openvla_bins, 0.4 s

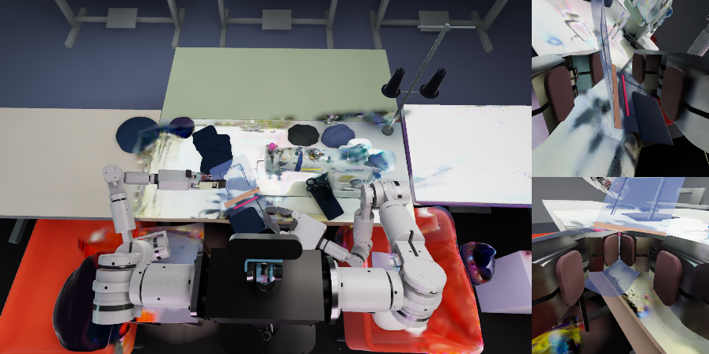R -5 162 1462, -83 -42 37, 55 -75 38, 17. L -195 20 1445, 94 4 33, 30 37 -88, 47. Camera 1393, -1 -46 -89

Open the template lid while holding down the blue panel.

128 128 128 128 128 128 43 122 126 146 91 115 124 128
